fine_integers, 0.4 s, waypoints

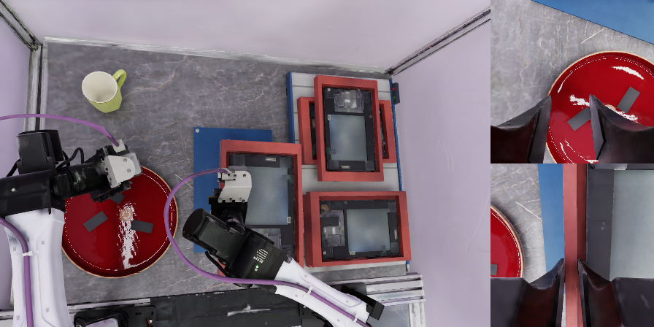R 305 54 180, 61 -4 -79, -2 -100 4, 13. L 376 276 175, 26 -71 -65, -94 -35 1, 40. Camera 307 171 900, 13 -23 -96, -1 -97 23
30452,5371,18021,29298,-92,10049,1269,37551,27581,17523,20445,-14067,9361,4019

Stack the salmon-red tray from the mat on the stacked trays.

33140,-2996,21217,27511,-4848,11650,0,37540,27567,17511,20461,-14061,9365,4046
